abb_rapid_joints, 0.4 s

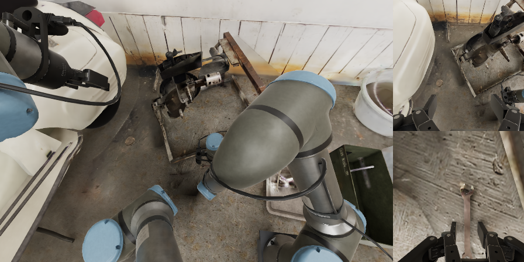R joints -38 -132 -129 -10 90 -42, 376 -14 14, 0 0 -100, 100 6 0, 39. L joints -46 -53 -110 -85 72 41, 372 340 617, 49 2 -87, 0 -100 -2, 88. Camera 73 0 939, 49 10 -87, 11 -99 -5
T_ROB_R: MoveAbsJ [-37.9,-132.4,-128.9,-10.4,89.8,-41.6], vmax, fine, tool0;
T_ROB_R: g_MoveTo 38.7;
T_ROB_L: MoveAbsJ [-45.5,-53.2,-109.7,-85.3,72.1,40.7], vmax, fine, tool0;
T_ROB_L: g_MoveTo 87.6;

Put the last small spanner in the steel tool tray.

T_ROB_R: MoveAbsJ [-37.9,-132.4,-128.9,-10.4,89.8,-42.2], vmax, fine, tool0;
T_ROB_R: g_MoveTo 0.2;
